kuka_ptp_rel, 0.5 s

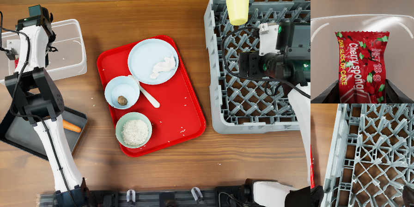R joints -5 83 74 -46 -4 -9, 373 -261 217, 55 5 -83, 10 -100 0, 83. L joints 15 152 133 -66 -36 -83, 489 469 32, -6 59 -80, 99 14 3, 46. Camera 40 23 891, 30 0 -95, -3 -100 -1

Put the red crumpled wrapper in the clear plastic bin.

R: GRIP(83.6)
L: PTP_REL {A1 0.01, A2 0.32, A3 0.50, A4 0.05, A5 0.00, A6 -0.14}
L: GRIP(41.9)
